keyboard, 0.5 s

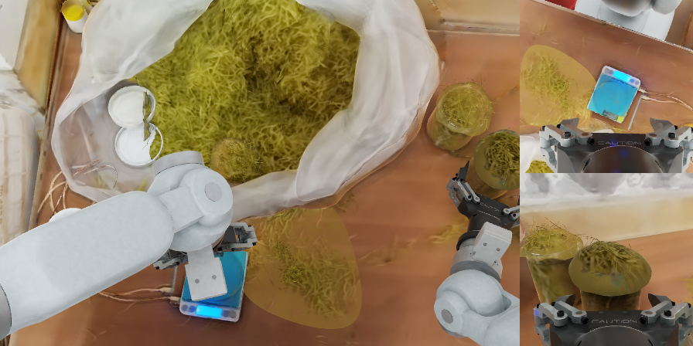R 415 1184 363, 36 44 82, 91 0 -40, 101. L -78 1045 189, 0 100 0, -97 0 -24, 101. Camera 1250, 0 96 29, 100 0 0

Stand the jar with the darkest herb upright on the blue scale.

R> d5 f1 w12
